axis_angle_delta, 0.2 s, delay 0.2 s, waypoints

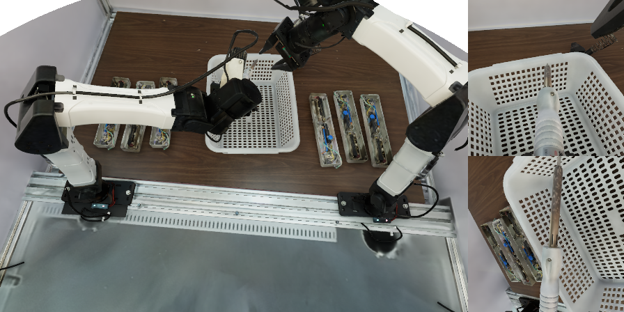R 299 -67 254, 19 56 -80, -42 -69 -59, 44. L 245 2 214, 87 -25 -43, -25 -97 6, 19. Camera -201 4 776, 40 1 -92, 5 -100 1

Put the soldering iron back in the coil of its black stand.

right position: 0.0 0.0 0.0; rotation: 0.68 -0.71 0.15 0.4; gripper: 4.4
left position: 0.5 -0.9 1.1; rotation: -0.59 -0.53 0.61 5.0; gripper: 0.0
